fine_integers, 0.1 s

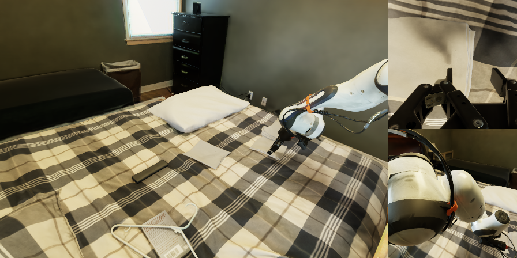R 620 -377 30, 34 10 -94, -29 96 0, 55. Camera 189 544 693, 65 -56 -52, -63 -78 5
61952,-37744,2959,-4131,27539,714,5524

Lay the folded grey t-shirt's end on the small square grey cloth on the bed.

62862,-37587,1377,-4610,27535,886,4967
